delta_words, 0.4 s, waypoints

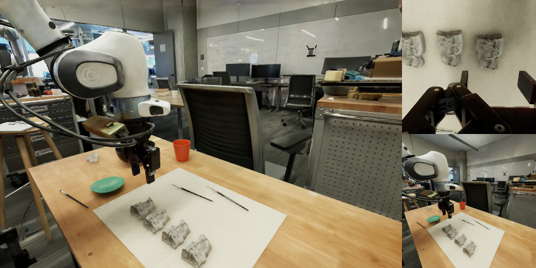R -163 273 478, 2 100 1, -77 0 64, 60. Camera 387, -1 31 95, 100 2 0

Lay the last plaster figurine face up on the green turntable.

R left 14 up 38 near 9 tipnear 1 cw 1 tipleft 1 close 1
